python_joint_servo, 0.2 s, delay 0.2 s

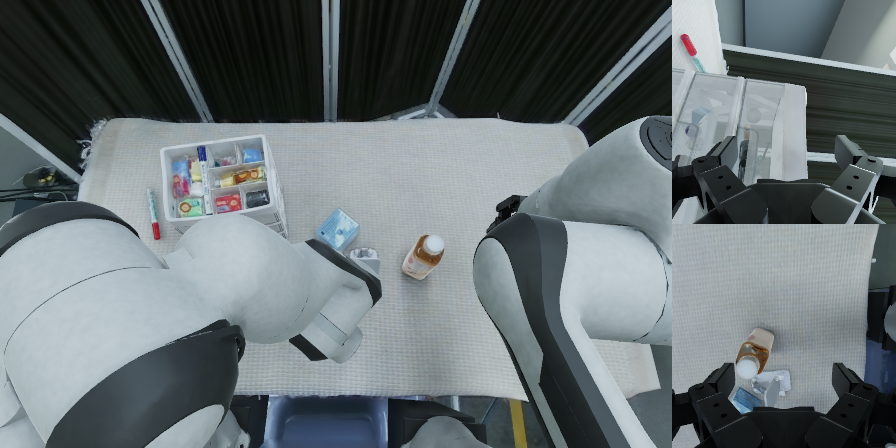R joints 0 -41 -1 -153 0 112 45, 332 -253 319, 1 1 -100, -100 2 -1, 85. L joints -15 24 -29 -152 85 72 43, 378 227 179, 57 81 11, -17 -1 98, 85. Camera 165 -6 872, 35 2 -94, 7 -100 1
right.servo_j([-0.005, -0.722, -0.015, -2.665, 0.006, 1.956, 0.785])
right.gripper.move(0.085)
left.servo_j([-0.265, 0.416, -0.514, -2.655, 1.477, 1.249, 0.743])
left.gripper.move(0.085)

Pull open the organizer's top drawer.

left.servo_j([-0.278, 0.433, -0.500, -2.654, 1.492, 1.229, 0.758])
